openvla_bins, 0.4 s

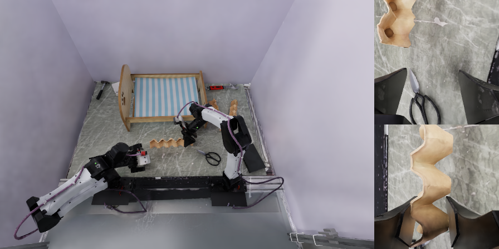R -15 101 991, -70 64 32, -14 -56 82, 42. L -234 175 916, 64 1 77, 19 97 -17, 80. Camera 974, 6 -51 -86

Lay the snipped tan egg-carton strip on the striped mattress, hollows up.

128 128 128 129 128 128 117 157 122 122 160 131 142 236
